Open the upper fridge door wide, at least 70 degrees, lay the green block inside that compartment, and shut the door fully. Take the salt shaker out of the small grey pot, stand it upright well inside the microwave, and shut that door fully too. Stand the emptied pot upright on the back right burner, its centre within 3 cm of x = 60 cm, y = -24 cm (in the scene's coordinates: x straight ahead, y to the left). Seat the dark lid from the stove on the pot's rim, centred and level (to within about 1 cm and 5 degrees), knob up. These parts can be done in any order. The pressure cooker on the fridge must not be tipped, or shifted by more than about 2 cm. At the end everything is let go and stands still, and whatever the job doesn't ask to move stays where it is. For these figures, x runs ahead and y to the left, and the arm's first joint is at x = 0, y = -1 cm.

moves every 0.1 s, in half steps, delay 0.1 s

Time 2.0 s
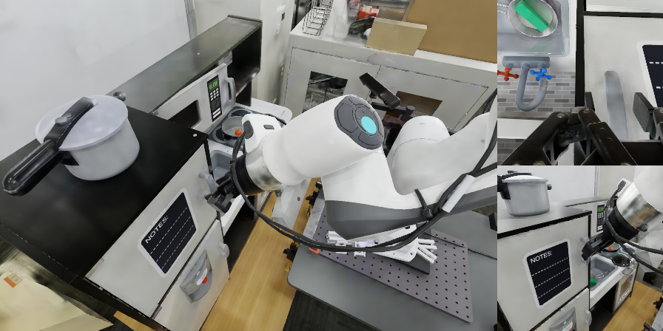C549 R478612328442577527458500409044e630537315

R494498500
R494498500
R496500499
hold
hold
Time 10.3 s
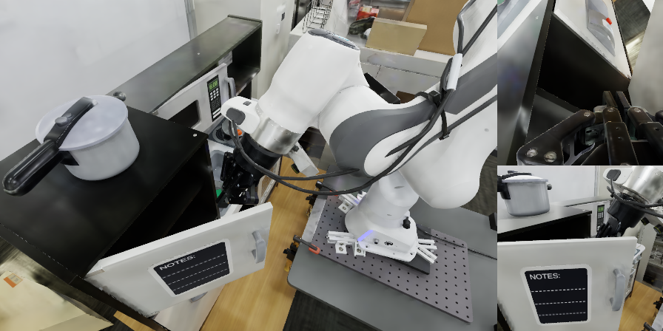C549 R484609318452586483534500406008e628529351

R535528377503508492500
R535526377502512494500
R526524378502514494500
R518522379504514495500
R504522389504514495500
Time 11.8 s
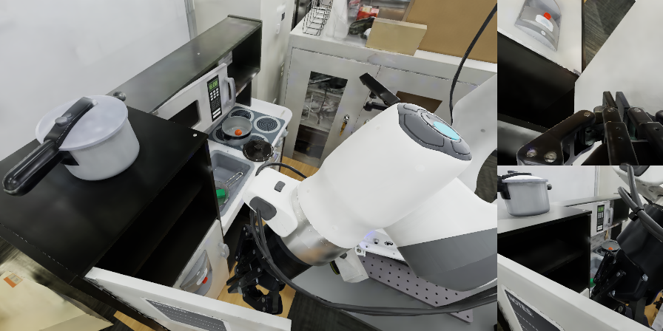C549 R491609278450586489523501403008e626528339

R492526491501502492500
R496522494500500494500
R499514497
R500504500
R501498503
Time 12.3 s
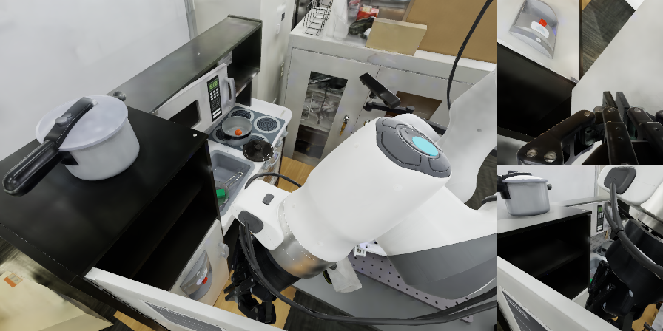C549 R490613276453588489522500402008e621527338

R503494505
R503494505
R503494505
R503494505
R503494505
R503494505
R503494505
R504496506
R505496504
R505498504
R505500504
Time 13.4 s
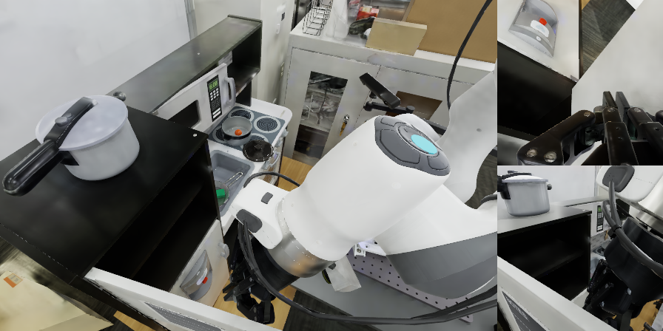C549 R490612276453588489522499402008e621527338

R505504504
R505506504
R506506502
R506504502
R504502501
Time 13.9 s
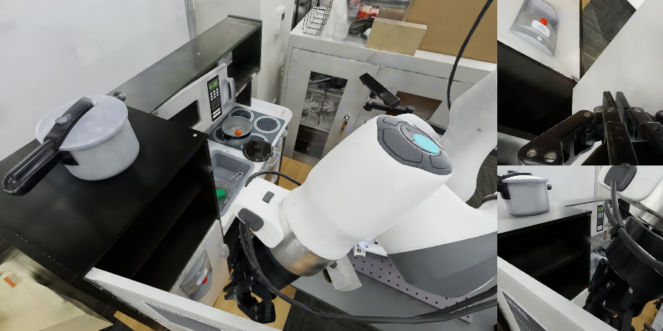C549 R490612277453588489522500402008e621527338

hold
hold
hold
hold
hold
R502504511501502498540
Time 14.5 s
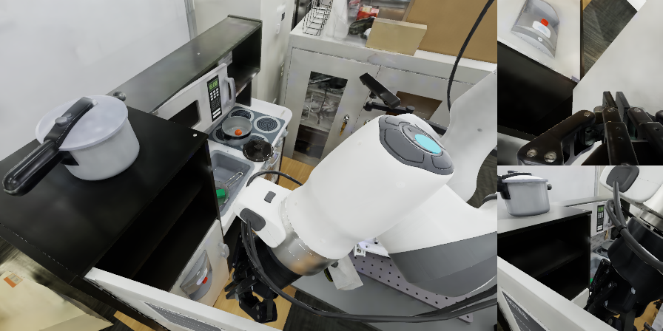C549 R490613277453588489522500402008e622527338

R507508523501502498540
R517520561502504494540
R527530594501504492529
R539540629502506488517
R549546649500506487505
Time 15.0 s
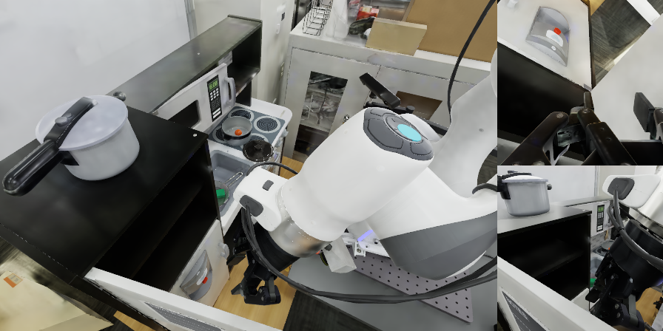C549 R491615284455589491521501402045e623527340

R552550659500508487500
R553552661498508487500
R538552663497508491500
R521552663498506493500
R491552666
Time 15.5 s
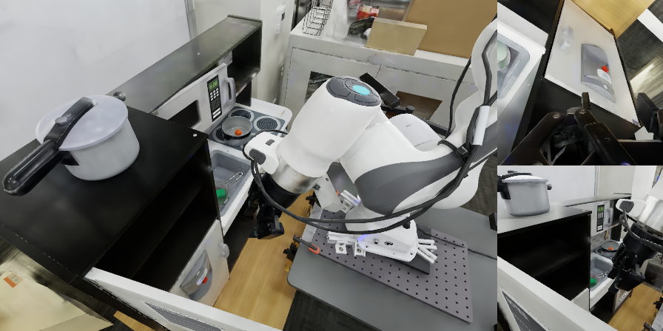C549 R498625314463593495517501402050e633531346

R465552667499504504500
R442554671500504506500
R428562670502502507500
R419570671503502505500
R412576673503502503500
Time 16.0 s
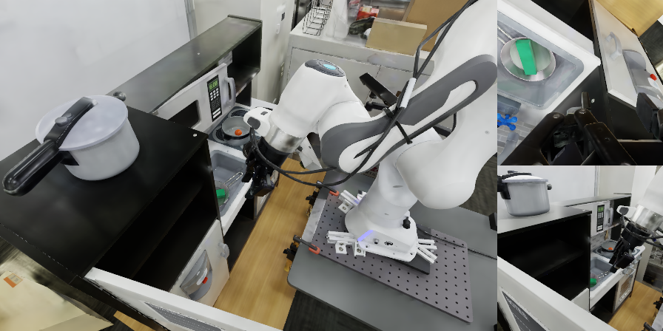C549 R495634347460591492517499401050e628529350

R408578665
R403578651502502501500
R406580616
R413584589506504502500
R425582561508504501500
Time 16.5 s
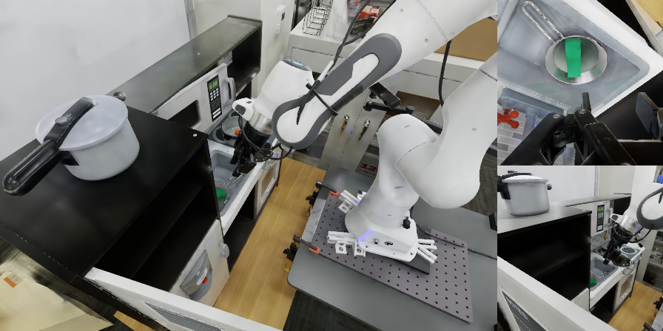C549 R485646373456589488518496402050e605525358

R434576545511504499500
R442572535513504498500
R446568535513504498500
R445578532513504498500
R444590530511504498500
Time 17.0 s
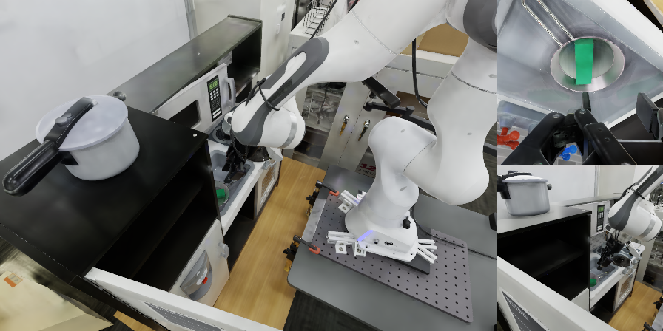C549 R479658375455588488517495402050e585525355

R442600527511504498500
R441608524512504496500
R449598525510504495500
R458584526510504495500
R470560528508504496500
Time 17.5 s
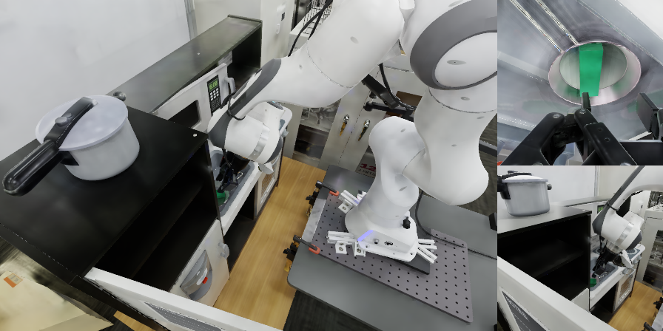C549 R472671375454588489517497402050e565531343

R477538526507504498500
R482524523504504499500
R485518520
R487518519
R489518520
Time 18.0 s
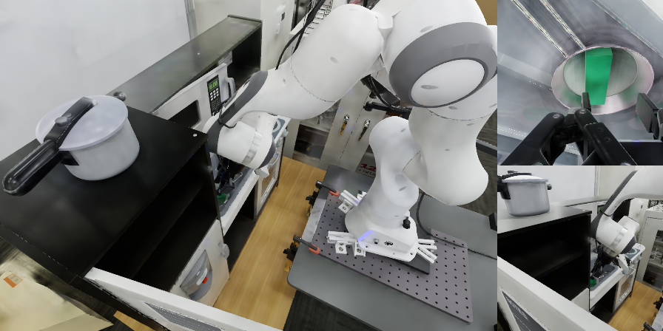C549 R470676376455589491517499401050e558534339

R490518518
R493518515
R496514507
R497508501
hold
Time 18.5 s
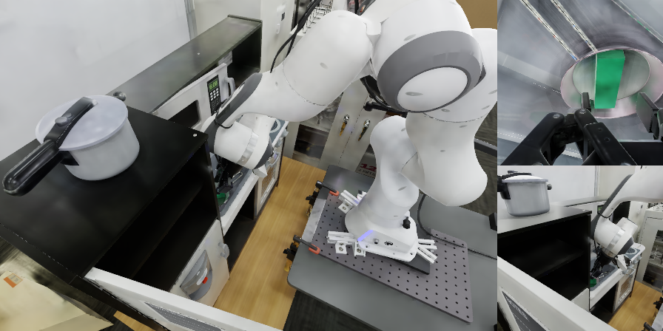C549 R468678379455589493515500401050e556536339

R501496498
R501492498
R503492499
R503492499
R503492497
R503492497
R503492497
R503492499
R499504497
R492516497
R491528497
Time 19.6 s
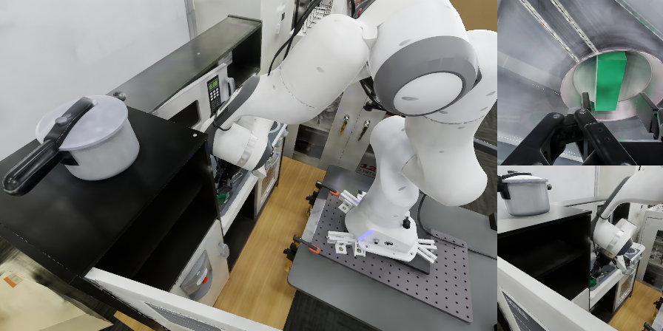C549 R468679379455589493515500401050e554537338

R486538497
R485548501
R484556503
R484560505504498495500
R485558508504498495500
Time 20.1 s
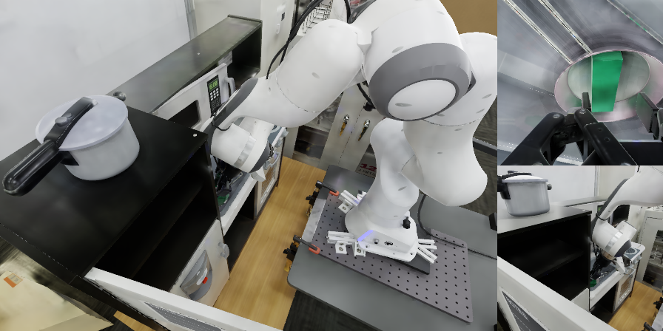C549 R467681377453588492514499401050e553538337

R487548508504498495500
R490538509
R493530508
R494526506
R496524507501500498460
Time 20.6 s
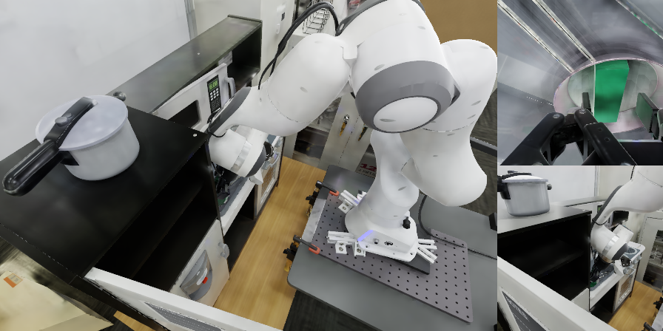C549 R466685377454589493514499401050e549541336

R496524507501500498460
R497522508503498499460
R498518506503498499466
R501516503503498497472
R504516501501500496472
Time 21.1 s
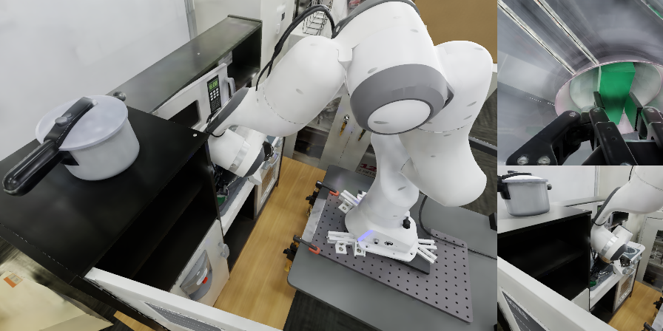C549 R464686378454588493515500401028e548542336

R506516500501500496472
R506516500
R506516500
R506516500
R506516500
R508500501
R512484502
R519452500
R527422501
R539390496
R553364486
R561358476492502504490
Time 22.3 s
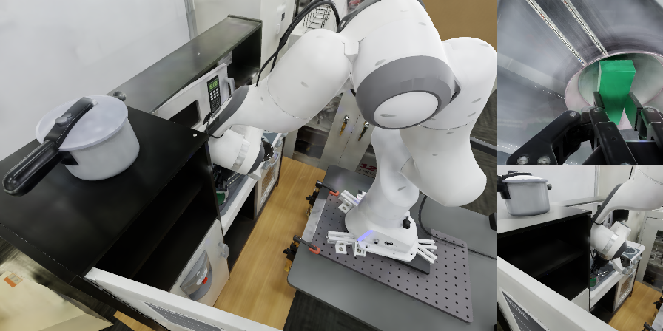C549 R465681381457590496515503401028e551540338

R566364467490500505490
R563390464489500507490
R556414464490500505490
R545442467492500506490
R533462471492502504490
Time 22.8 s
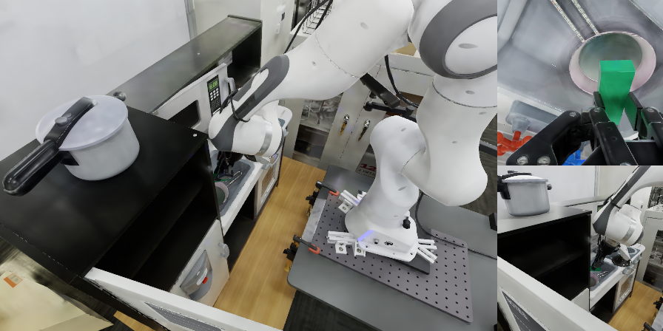C549 R471664381457590496515503401028e569529346

R526474473495500503490
R520480477
R517482480
R515480480
R513478481494502504490
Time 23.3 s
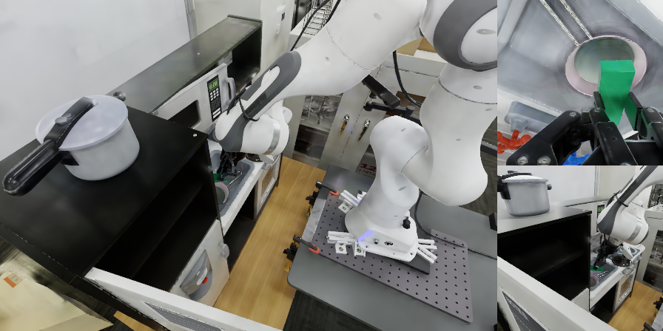C549 R474663380457590495515502401028e574527348

R506476483494500506490
R500476487496500507490
R496480494496500505490
R496488501
R495496503
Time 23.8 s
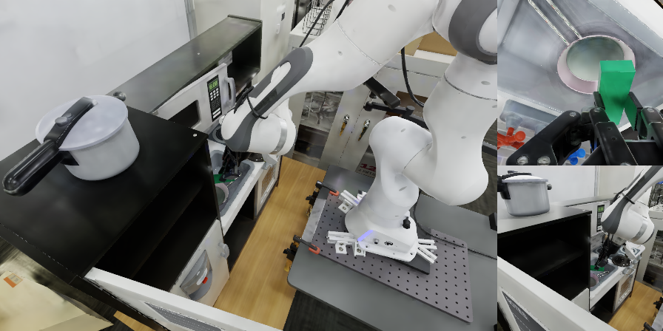C549 R475660377455589493515500401028e578526350

R497502503
R497506503
R497506503
R497506503
R497506503
R497506503
R497506503
R497506503
R497506503
R501504496501504496490
R506502489502506494490
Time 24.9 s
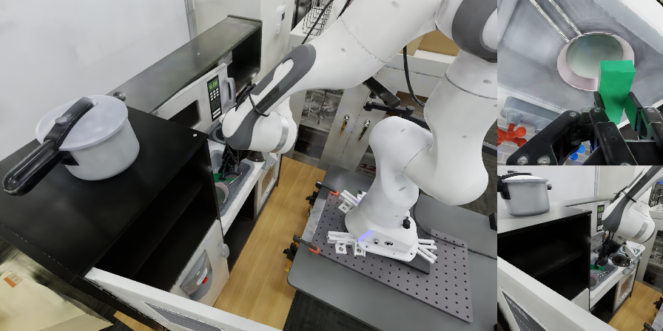C549 R475659377455589493515499401028e579526351

R513496481503510491490
R520494473503514491490
R526488467501516492490
R529480463500516494490
R532470462497516497490
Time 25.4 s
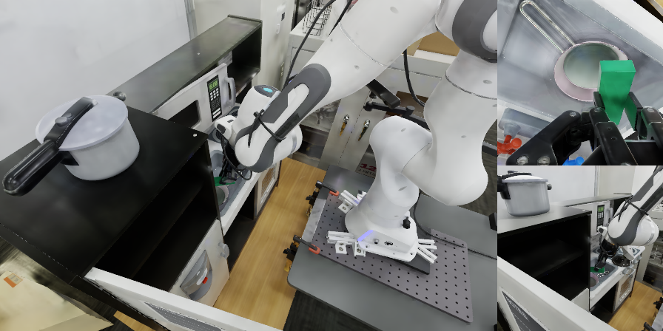C549 R476661375462593498508502400028e579526351

R534460463495516496490
R538454456493518496490
R543452449494522492490
R552446433493530483490
R561442419493536477490
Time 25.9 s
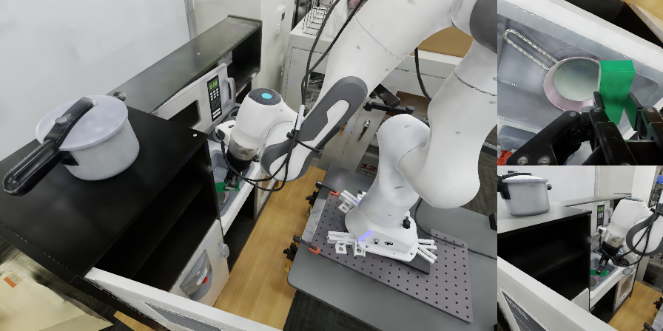C549 R480660368470595503496502400028e586525353

R569436407493542472490
R569430403493546472490
R564428403491546472490
R560432402490546473490
R537440396492538491490
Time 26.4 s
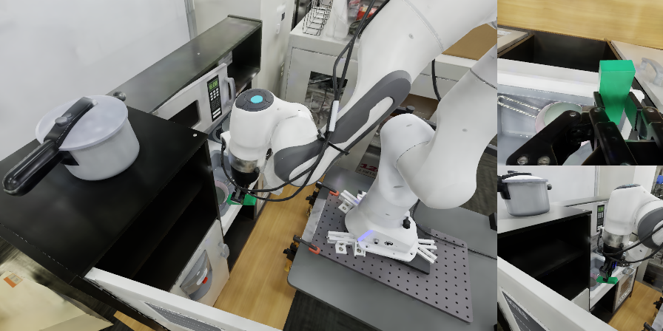C549 R494652350494600505466502406028e598523349

R517446387496530505490
R488456384506516527490
R471462385513506542490
R457468395522496554490
R457474403524492559490
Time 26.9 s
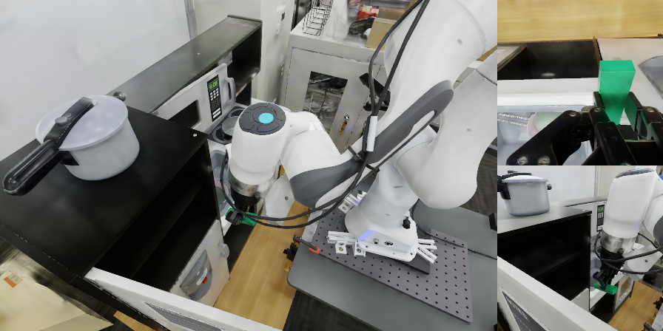C549 R493646333489599509452503413028e603523346

R462476420523492556490
R461476434521492551490
R460476444520494547490
R457476447519494544490
R443478451516496539490
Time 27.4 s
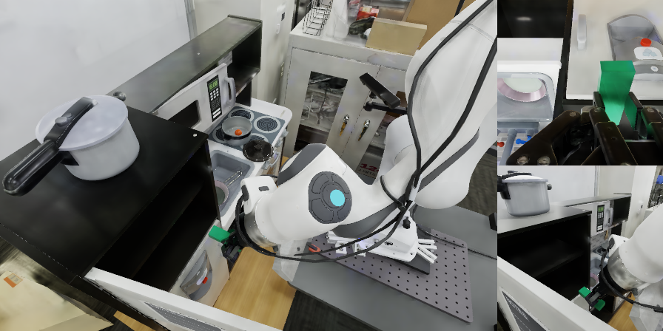C549 R485644316456587524455501411028e604524337

R425480454515496537490
R407488471510500527490
R391498484505504516490
R383508496499506504490
R378516505494506498490
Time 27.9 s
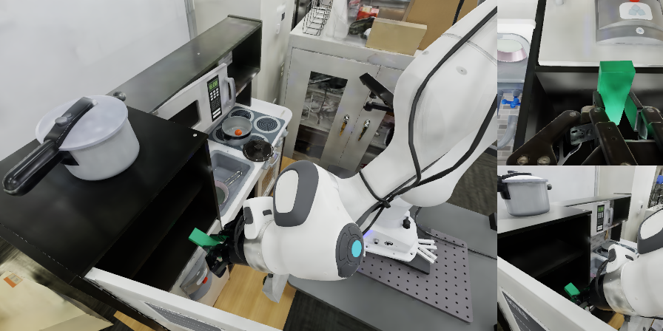C549 R472640311436569534455501411028e595525333

R381524508493508496490
R385526510493508496490
R405528506496506494490
R425528502496504494490
R448528499
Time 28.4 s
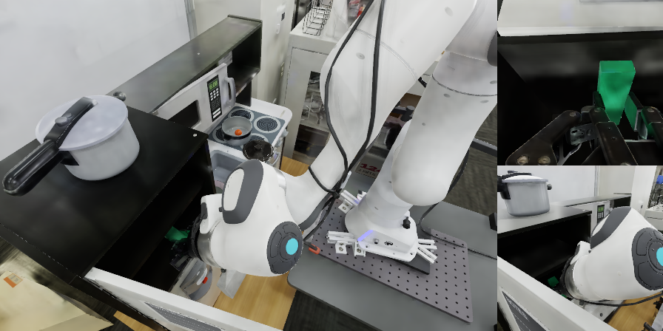C549 R453643316438570536450500414028e573528344

R463524498
R472522497
R476520496
R478520497
R478522497
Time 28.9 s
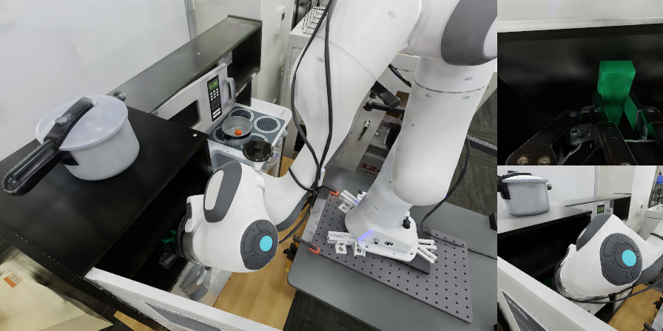C549 R447647318440571536449500414028e564531349

R479522495
R483528494
R488526492
R495524490
R498524489499498497521
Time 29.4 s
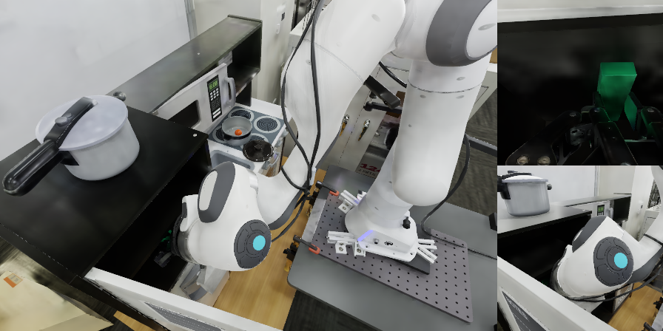C549 R444648319438570536449499414028e561533350

R499522489501498498521
R502522488499498496521
R502520488499498496514
R499510489
R496498494
